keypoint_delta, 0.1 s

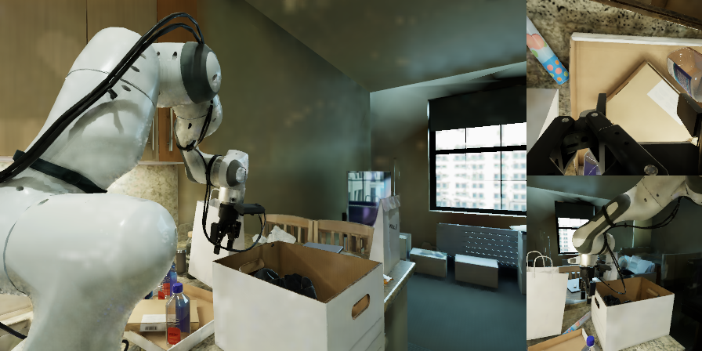R -142 259 913, -16 99 -3, -49 -10 -87, 67. Camera 510, 0 0 100, 100 1 0

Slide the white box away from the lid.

R523508521547496498511509512
